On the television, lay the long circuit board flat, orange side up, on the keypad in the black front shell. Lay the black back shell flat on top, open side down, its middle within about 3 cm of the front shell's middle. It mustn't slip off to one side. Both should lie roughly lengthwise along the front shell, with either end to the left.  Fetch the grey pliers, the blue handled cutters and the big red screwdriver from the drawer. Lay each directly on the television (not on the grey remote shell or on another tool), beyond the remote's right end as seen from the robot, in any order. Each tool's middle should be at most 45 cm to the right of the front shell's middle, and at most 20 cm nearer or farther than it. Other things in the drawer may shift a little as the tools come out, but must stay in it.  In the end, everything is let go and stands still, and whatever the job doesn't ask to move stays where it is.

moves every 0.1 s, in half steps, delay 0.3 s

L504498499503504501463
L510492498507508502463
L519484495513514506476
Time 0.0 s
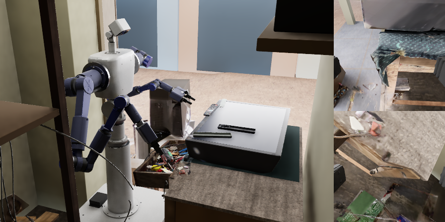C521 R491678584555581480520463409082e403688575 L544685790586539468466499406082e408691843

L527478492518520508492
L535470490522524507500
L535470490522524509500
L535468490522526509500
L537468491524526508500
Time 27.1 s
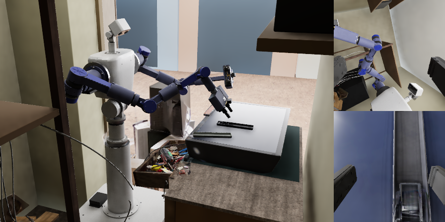C521 R587665675559580492466516407063e474639641 L594627767473457414491412547071e528665837

R498506494495500504500
R498506494
R499506496497500503500
R501508496495502504500
R501504496
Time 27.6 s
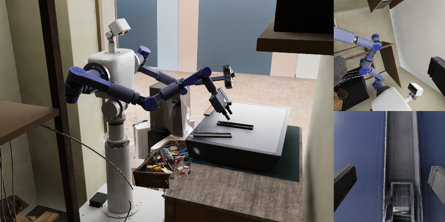C521 R586667673556582488465510407063e474637642 L594627767473457414491412547071e528665837

R499502498496500501500
R499504496
R499504496
hold
R500502500499500503500e503490497
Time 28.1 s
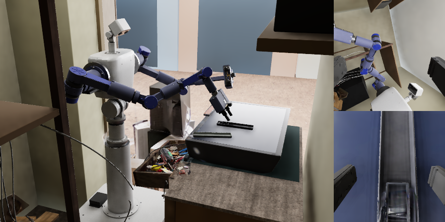C521 R586669672554583485464506407063e475636643 L594627767473457414491412547071e528665837

R499504498e504486499
R499500496496500501500
R499506496
R499506498497500503500
R499504496
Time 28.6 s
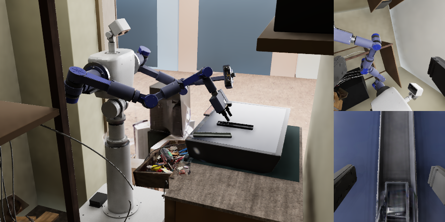C521 R586669672553583484465504406063e475635642 L594627767473457414491412547071e528665837

R499502498
R499506498497500503500
R499506498
hold
hold
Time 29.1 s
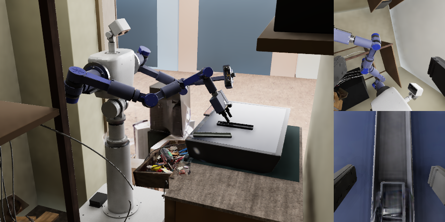C521 R586670670551584482464502407063e475634643 L594627767473457414491412547071e528665837

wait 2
R509514497e499500504
R527540492e499496520
R528548494e499496522
R513526500e499498509
R503506501
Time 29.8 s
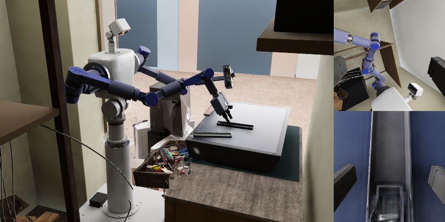C521 R588673669551584481464500407063e475632644 L594627767473457414491412547071e528665837

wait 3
R500502500
R498504501
R498504501
R498504501
R498504501
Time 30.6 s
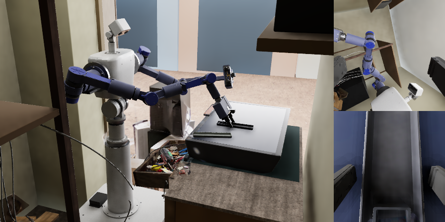C521 R590678669551584481464500407063e475631647 L594627767473457414491412547071e528665837

R498506501
R497506499
R500500500
R500500500
hold
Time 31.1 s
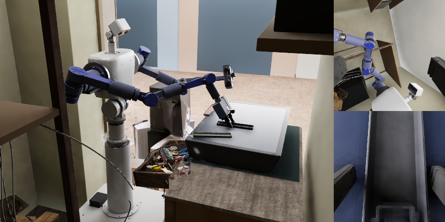C521 R590678670551584481465501406063e475632647 L594627767473457414491412547071e528665837

hold
hold
R500500500500500500472
R500500500500500500472
R500500500500500500484
R500500500500500500489
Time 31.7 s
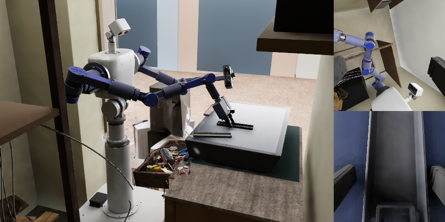C521 R590678670551584481465500406057e475633647 L594627767473457414491412547071e528665837

R500500500500500500489
R500500500500500500489
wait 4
R498492501
R497484503
R495468517507500495490
R495456527514498491490
R494450543520498484490
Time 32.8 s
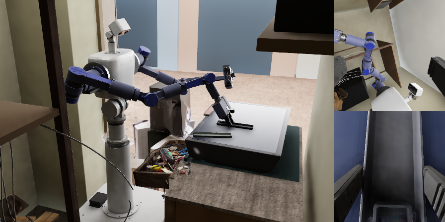C521 R589678670551584481465500406047e475633646 L594627767473457414491412547071e528665837

R492450554525498480490
R491448563529496479490
R491446563529496479490
R493446562530496478490
R493446564530496478490
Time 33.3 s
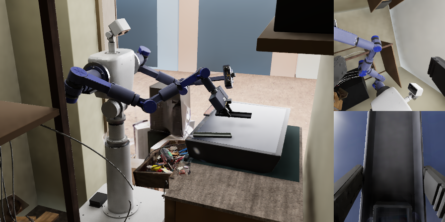C521 R588665680562578496468521408047e473641645 L594627767473457414491412547071e528665837

R492446565529498479490e487530500
R492444565529498479490e486528503
R491444563529496479490
R491446563530496478490
R492444565530496478490
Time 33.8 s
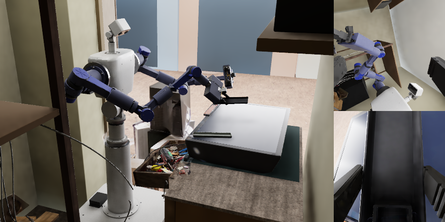C521 R586650697576563517477551417047e469651645 L594627767473457414491412547071e528665837

R492444565530496478490
R492442565530496478490
R492444565529496479490e487516511
R492446560527496480490e490512508
R491448557527496480490
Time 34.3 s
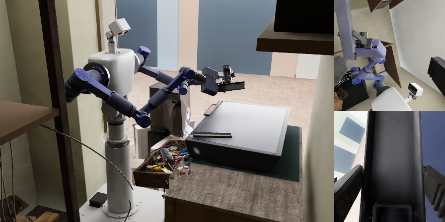C521 R584634713586539534492575434047e464659650 L594627767473457414491412547071e528665837

R494464543521498486490
R496478529512500491490
R498488513505500496490e504498492
R499498503e507496485
hold
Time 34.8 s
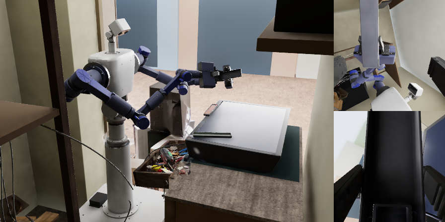C521 R582622727589516542507588453047e460662654 L594627767473457414491412547071e528665837

hold
hold
L496500489e495508498
L484504461503500501500e488520490
L468506429e476536481
L453506404504500501500e467548474
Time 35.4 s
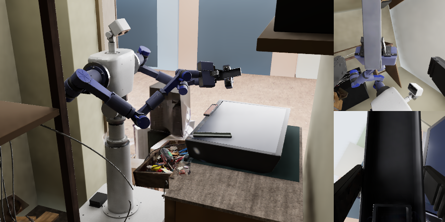C521 R582621729589514543508588454047e460662654 L594627767473457414491412547071e528666836

L439502395e459554470
L428494401500500500500e456554471
L427488416496498501500e454550474
L439488437e460540478
L461494463498500501500e476524487
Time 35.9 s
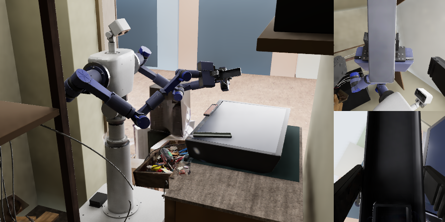C521 R582621729589514543508588454047e460662654 L583626746473459413492411545071e521675831

L484498486e490508495
L497500497
hold
hold
hold
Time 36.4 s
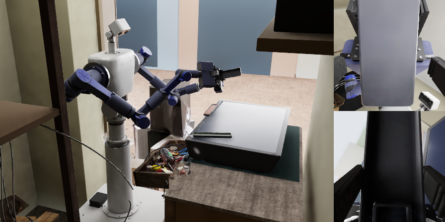C521 R582621729589514543508588454047e460662654 L572624734474457414492412547071e514683827

L500500500500500500466
L500500500500500500466
L500500500500500500479
L500500500500500500491
L500498500498500501491
L500500500498500501491
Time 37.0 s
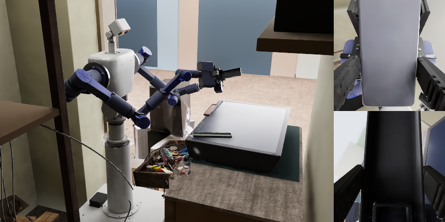C521 R582621729589514543508589454047e460662654 L572624734474457414492412546047e514683827

L500502500
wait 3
R500498500500500500526
R500500500500500500526
R500500500500500500516
hold
hold
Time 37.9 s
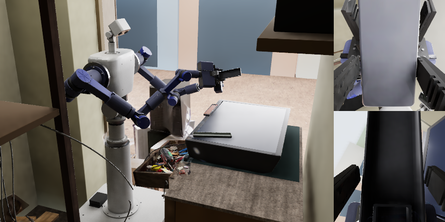C521 R582621729589514543508589454064e460662654 L572624734474457414492412547047e514683827

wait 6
R496500501497498499500e502500495
R488498507492494496500e506498481
R474494511485488495500e514494461
R460496512476484494500e519488442
R445506513469480492500e523482423
R432522512461474493500e526474408
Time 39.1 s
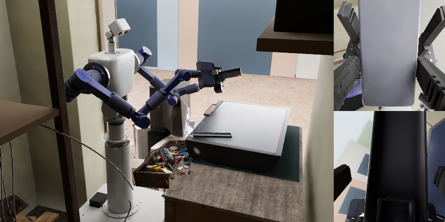C521 R580621730588514545511586451072e462661650 L572624734474457414492412547047e514683827

R422542503455470493500e528462394
R411564490447468496500e524450383
R403588467442468500500e519438376
R398608441438468505500e511426371
R393624409436470510500e500416370
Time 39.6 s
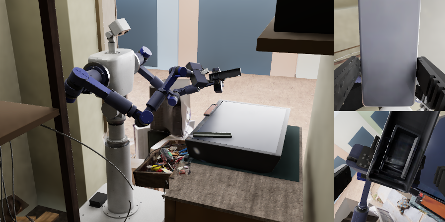C521 R562626733577527558531564430072e467654628 L572624734474457414492412547047e514683827

R387630377435470515500e487408369
R384630350435472521500e476404375
R381618328437478527500e464402383
R375600318443480529500e453404394
R372580317450484531500e443410401
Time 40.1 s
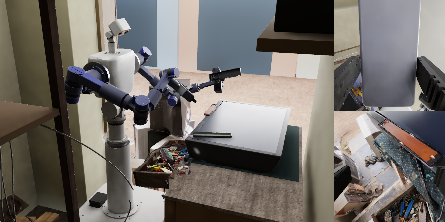C521 R532657711555566552552522417072e467634594 L572624734474457414492412547047e514683827

R371560325457488533500e439418414
R377542342465490532500e437428427
R389526368472494529500e442440440
R405514396479496525500e450454456
R429506426486496520500e461468469
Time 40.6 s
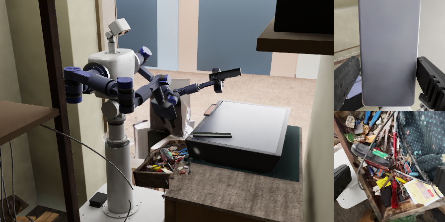C521 R498680666524595520564500423072e455611569 L572624734474457414492412547047e514683827

R459502457493498511500e477482483
R486500486e491492493
hold
hold
hold
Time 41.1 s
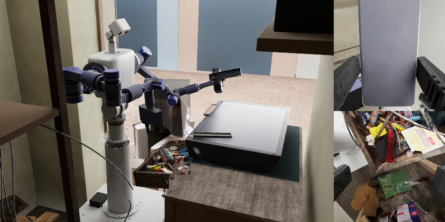C521 R479683645507600506567500425072e445601560 L572624734474457414492412547047e514683827

hold
L495502493504500494490e504496501
L485514471510502480490e518484496
L474530446518504462490e533470490
L468546429527506446490e546454486
L467562427534510430490e555440482
L474578435538514418490e562426478
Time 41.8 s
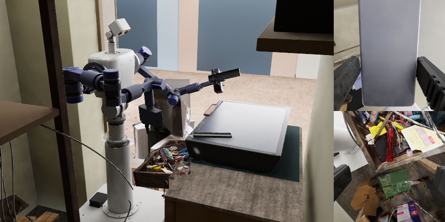C521 R479683645507600506566500425072e445601559 L569627730469464412483411542047e517680826

L490590455542520410490e562414478
L513596483546526409490e562404478
L538588512548530408490e556398478
L561572540552532413490e548398479
L578550563552532422490e540398481
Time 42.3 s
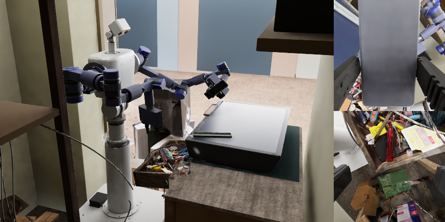C521 R479683645507600506566500425072e445601559 L563649714452525416428435522047e531662821

L588526579550532431490e531404487
L588504585545528443490e524416489
L575488579539520456490e516430490
L557482562531514469490e511448494
L535486538519508482490e507466495
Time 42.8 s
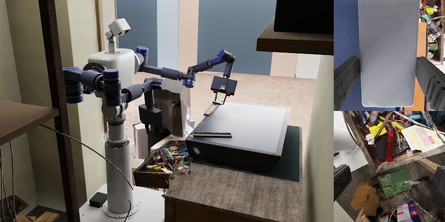C521 R479683645507600506566500425072e445601559 L581665728474586455406488532047e542638816

L514492514506502494490e502486499
L501498504
hold
hold
hold
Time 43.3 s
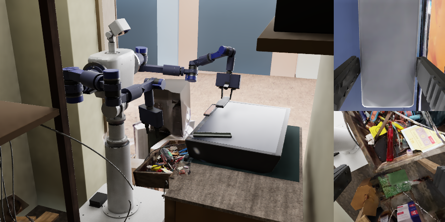C521 R479683645507600506566500425072e445601559 L591662740489596474408500539047e544628815

L490508502e499510503
L462530507503502501490e492540520
L434552517e484570538
L420558527e476586551
L424550530e472580551
L449532523497500499490e479554535
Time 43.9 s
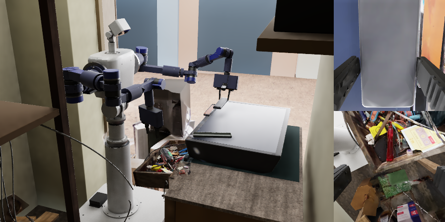C521 R479683645507600506566500425072e445601559 L586666741489596475408500540047e543632817

L481514511e489524517
L497504503
hold
hold
hold
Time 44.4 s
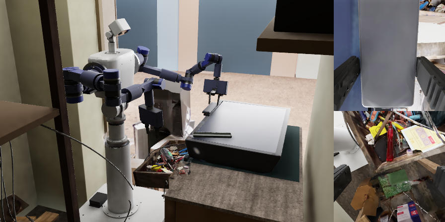C521 R479683645507600506566500425072e445601559 L573674746489596475408500540047e539647826

R500500500500500500464 L500500500500498500514
R500500500500500500464 L500500500500498500513
R500500500500500500477 L499500498500500500507
R499500498500500500493
hold
hold
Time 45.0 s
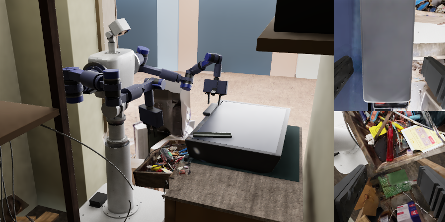C521 R479683645507600506566500425042e445601559 L573674746489596475408500540059e539647826

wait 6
L501490502
L501482504
L492468495504506499500
L479454484507510495500
L462444465509518490500
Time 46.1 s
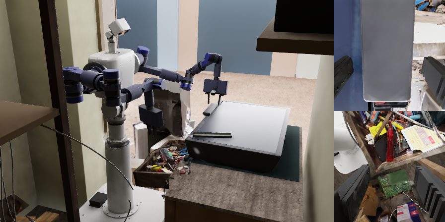C521 R479683645507600506567500425038e445601559 L573673746489596475408500539059e539646825

L447442453510524488500
L437442444512528487500
L436444440514530484500
L436442440515530484500
L434442441515530484500e506418434
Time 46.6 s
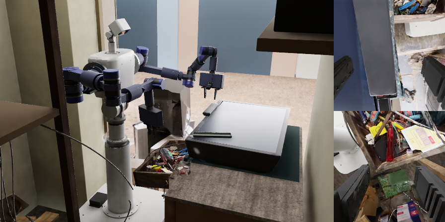C521 R479683645507600506567500425038e445601559 L564661739493598484415503552059e542637816

L433442439514530484500e502408435
L436442440514530484500
L437444444514528486500
L440448447514526486500
L459462462509520490500e483424459
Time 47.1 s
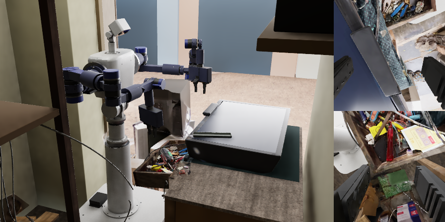C521 R479683645507600506567500425038e445601559 L547646723504600497433505574059e543620798

L472476474506514494500e490432484
L490486491503504497500
L497496497
hold
hold
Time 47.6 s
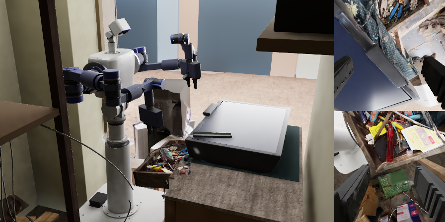C521 R479683645507600506567500425038e445601559 L535636713513599505448503585059e539604785

hold
L506522498501500497500e500510500
L517580489505500492500e501538496
L524656483512502487500e498574490
L516718486517508483500e494606489
L496758495519518482500e486626490
L464772507518528485500e477634496
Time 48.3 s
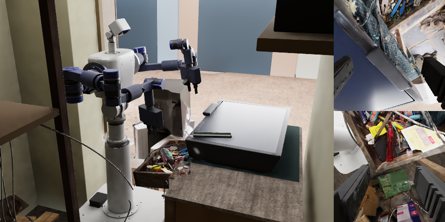C521 R479683645507600506567500425038e445601559 L538648711518598508448502585059e539609784

L432762518516536490500e468632499
L411730526512538498500e465618502
L410676526509534501500e467592503
L437604519505522502500e477556502
L471540508501508502500e490522502
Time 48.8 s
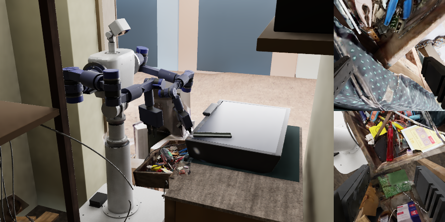C521 R479683645507600506567500425038e445601559 L530713712534593516469495595059e534638782

L494506502
hold
hold
hold
L511520502503500501500e499506503
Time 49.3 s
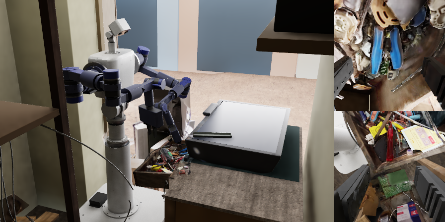C521 R479683645507600506567500425038e445601559 L520732715535593514482492598059e530650783

L531558510506502504500e497516510
L537564514504502505500e497518514
L520534508e499510509
L505508502
hold
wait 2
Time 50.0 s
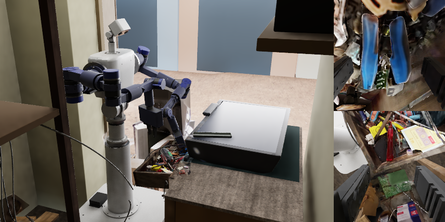C521 R479683645507600506567500425038e445601559 L526742717533593516482490598059e530652785

L500502500
L500506500
L501508502
L503508501
L504506501
L503506501
L503508501
L503508501
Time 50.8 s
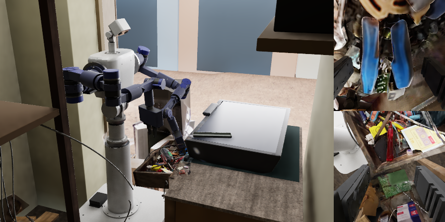C521 R479683645507600506567500425038e445601559 L526743717533593516483490598059e529653785

L503506501
L503504501
hold
hold
hold
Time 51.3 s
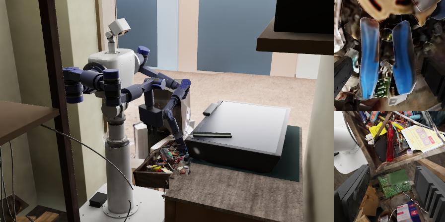C521 R479683645507600506567500425038e445601559 L526744717533593515483490598059e529653785

L500500500502500499470
L500500500502500499470
L500500500500500500481
L500500500500500500481
L500500500500500500481
L499492498
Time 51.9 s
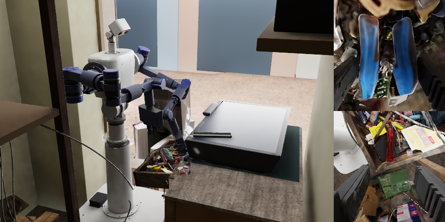C521 R479683645507600506567500425038e445601559 L527745717533593516483489598049e529653785

L500484500
L502470499
L504456499
L503438497500500500492
L502424495
L502410493496502501500
L500500500500500500500
L500500500500500500500
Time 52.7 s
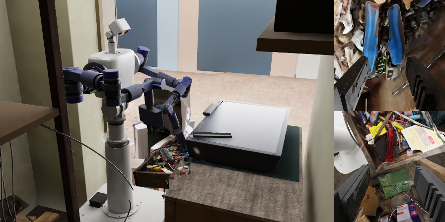C521 R479683645507600506567500425038e445601559 L527734717533593516483489598031e531649785

L494482502
L503484497
hold
hold
L500500500500500500530
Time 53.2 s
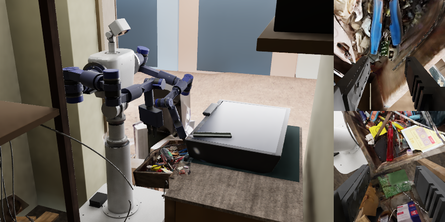C521 R479683645507600506567500425038e445601559 L527726716533593514483491598030e533645785

L500500500500500500530
L500500500500500500518
hold
hold
hold
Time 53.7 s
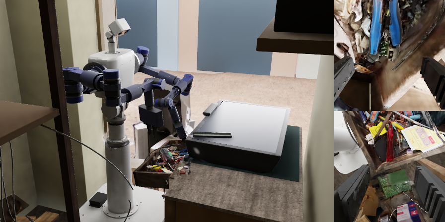C521 R479683645507600506567500425038e445601559 L527726716533593515483491598059e533645785

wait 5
L496534499504500501500e490514491
L489596500509502501500e472542476
L484608504511504500500e467548474
L489554504506502500500e483526487
L496510499
hold
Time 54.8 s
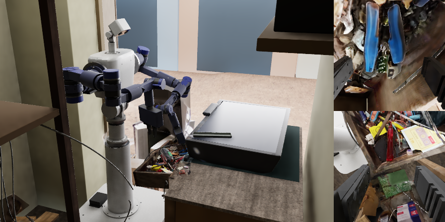C521 R479683645507600506567500425038e445601559 L526738717532593519484486598060e531649783

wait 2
L502504499
L502508499
L503508501
L503506501
L503506501
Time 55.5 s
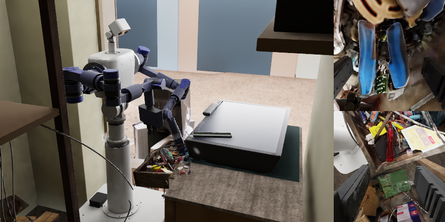C521 R479683645507600506567500425038e445601559 L525743717533592520484484597060e528652781

L502508499
L502508499
L502508499
L502506499
L504506501
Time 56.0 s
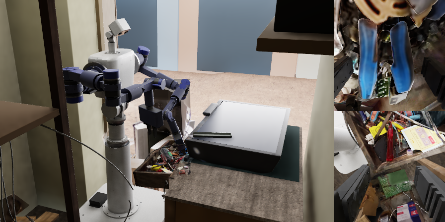C521 R479683645507600506567500425038e445601559 L526744717533592520484484597060e528653781

L503508501
L502508499
L502506499
L500500500
L500500500
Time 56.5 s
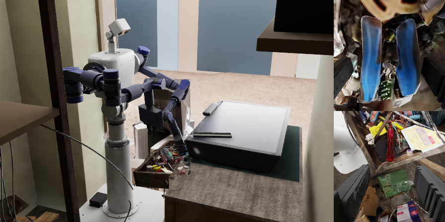C521 R479683645507600506567500425038e445601559 L527745716533592520485485598060e528653781

hold
hold
L499500503
L497498503
L499498503
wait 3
L499500503500500500470
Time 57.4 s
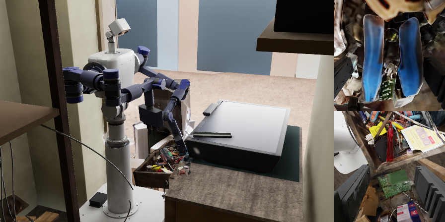C521 R479683645507600506567500425038e445601559 L527745716533592519485485598060e528653781

L499500503500500500470
L498502501500500500481
L500502500500500500481
L499500498500500500481
hold
hold
